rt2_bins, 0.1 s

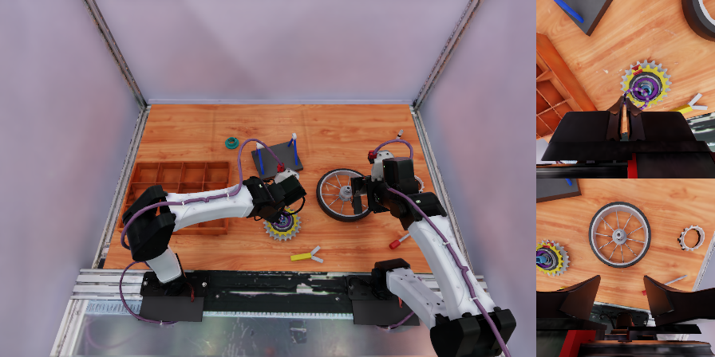R 216 -264 150, 61 12 -78, 19 -98 0, 87. L 206 26 87, 50 -9 -86, -43 -89 -16, 6. Camera -181 8 936, 51 3 -86, 2 -100 -2

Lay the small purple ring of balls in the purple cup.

0 128 128 128 128 128 128 0 128 126 127 128 128 128 255
